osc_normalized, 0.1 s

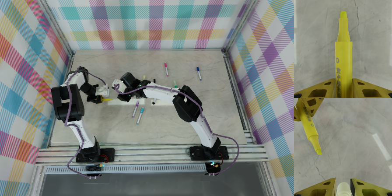R 334 180 75, 25 61 -75, 92 -39 -2, 13. L 322 299 49, -2 -37 -93, -100 0 2, 14. Camera -188 32 982, 48 -1 -88, -2 -100 0

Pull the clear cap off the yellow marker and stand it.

[-0.005, -0.007, -0.042, -0.003, 0.003, 0.000, 1.00, -0.004, -0.003, -0.027, 0.000, 0.000, 0.000, 1.00]
